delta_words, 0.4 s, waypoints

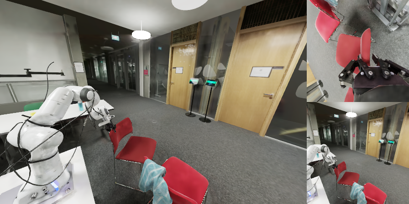R -465 716 999, 40 90 -19, -92 40 -5, 46. Camera 1439, 1 30 95, 100 -2 0

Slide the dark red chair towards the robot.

R left 1 up 5 near 6 tipaway 0 close 46
